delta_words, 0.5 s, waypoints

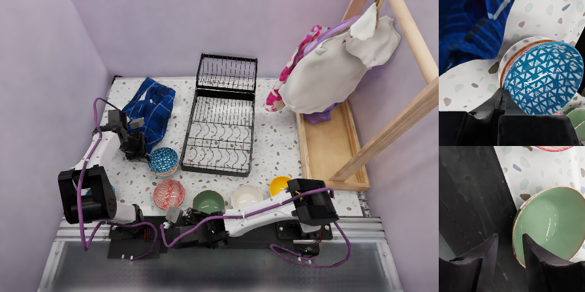R -65 882 192, -39 81 44, 34 -32 88, 33. L -282 868 432, 26 92 29, 95 -30 10, 2. Camera 944, 0 87 49, 100 0 0

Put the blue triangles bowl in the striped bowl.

R right 1 up 2 away 2 tipleft 1 open 1 L away 1 tipaway 0 close 2
